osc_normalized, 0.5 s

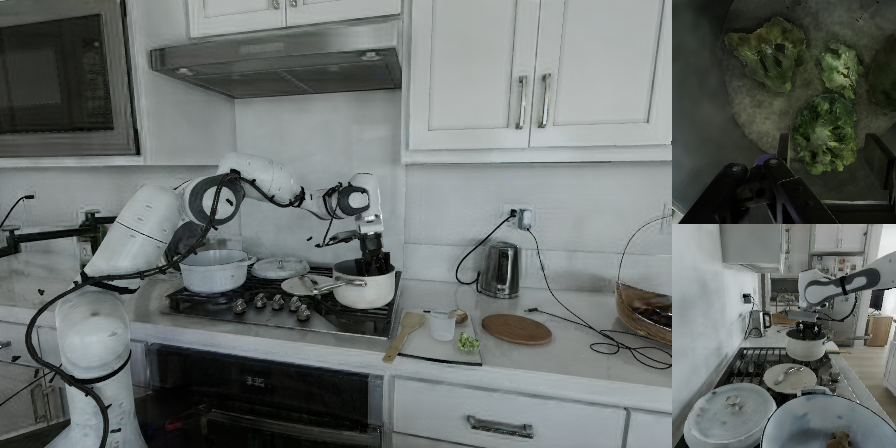R 725 -9 109, 2 -15 -99, 99 17 -1, 56. Camera 52 -815 476, 54 83 -16, 84 -55 -1

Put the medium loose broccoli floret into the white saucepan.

[-0.005, 0.002, 0.370, 0.000, 0.000, 0.000, -0.27]
